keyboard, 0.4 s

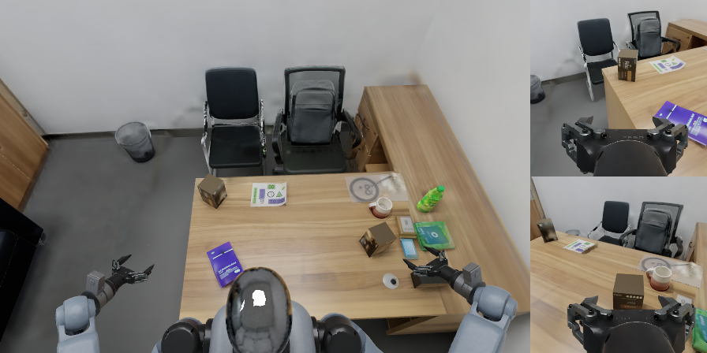R 562 1093 398, -38 57 73, 88 -1 47, 103. L -478 1107 378, 28 60 75, 93 1 -36, 103. Camera 1349, 0 82 57, 100 1 0

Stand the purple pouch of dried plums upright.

R> a11 r2 w13 k1 q2 j1
